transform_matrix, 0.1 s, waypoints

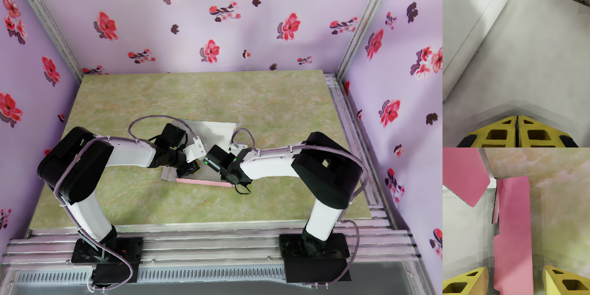R 254 -88 24, 51 -7 -86, -12 -99 1, 40. L 283 47 15, 22 -55 -81, -94 -35 -2, 0. Camera -181 -34 848, 54 0 -84, -2 -100 -1
right matrix: 0.851 -0.124 0.510 0.254 -0.102 -0.992 -0.071 -0.088 0.515 0.008 -0.857 0.024; gripper: 0.040
left matrix: 0.273 -0.936 0.220 0.283 -0.759 -0.350 -0.549 0.047 0.591 -0.017 -0.807 0.015; gripper: 0.000

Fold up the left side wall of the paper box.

right matrix: 0.845 -0.126 0.519 0.255 -0.099 -0.992 -0.080 -0.089 0.525 0.016 -0.851 0.026; gripper: 0.039
left matrix: 0.292 -0.936 0.195 0.277 -0.780 -0.351 -0.518 0.053 0.554 0.000 -0.833 0.008; gripper: 0.001
